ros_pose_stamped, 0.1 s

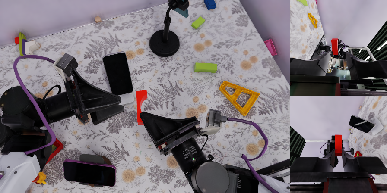R 276 -52 260, 98 19 -4, -3 -6 -100, 25. L 326 7 273, 6 -100 -1, 2 -1 100, 55. Camera 150 -6 772, 32 -10 -94, -31 -95 0
right_pose: {position: {x: 0.2757, y: -0.0518, z: 0.2601}, orientation: {x: -0.568, y: 0.445, z: -0.456, w: 0.521}}
right_gripper: {position: 0.0252}
left_pose: {position: {x: 0.3263, y: 0.0070, z: 0.2729}, orientation: {x: 0.710, y: 0.030, z: 0.012, w: 0.704}}
left_gripper: {position: 0.0551}

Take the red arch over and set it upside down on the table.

right_pose: {position: {x: 0.2777, y: -0.0554, z: 0.2755}, orientation: {x: -0.544, y: 0.461, z: -0.459, w: 0.530}}
right_gripper: {position: 0.0110}
left_pose: {position: {x: 0.3241, y: 0.0067, z: 0.2719}, orientation: {x: 0.709, y: 0.025, z: 0.004, w: 0.705}}
left_gripper: {position: 0.0548}
